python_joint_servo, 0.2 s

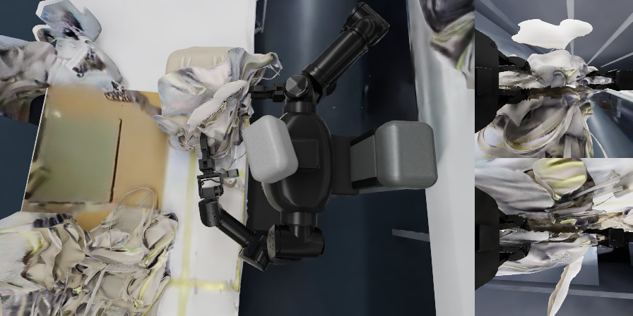R joints 107 -43 -17 -142 51 24 -56, 164 -359 241, 100 0 -9, 9 0 100, 28. L joints -10 18 -31 -99 -60 -45 -13, 340 -161 226, 17 -99 -3, -9 1 -100, 28. Camera 180 138 1278, 1 -19 -98, -100 -6 0
right.servo_j([1.875, -0.751, -0.289, -2.485, 0.881, 0.414, -0.985])
right.gripper.move(0.028)
left.servo_j([-0.167, 0.322, -0.548, -1.730, -1.051, -0.789, -0.223])
left.gripper.move(0.028)

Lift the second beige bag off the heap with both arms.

right.servo_j([1.924, -0.722, -0.324, -2.513, 0.890, 0.396, -1.029])
right.gripper.move(0.000)
left.servo_j([-0.171, 0.324, -0.535, -1.803, -1.026, -0.778, -0.270])
left.gripper.move(0.000)
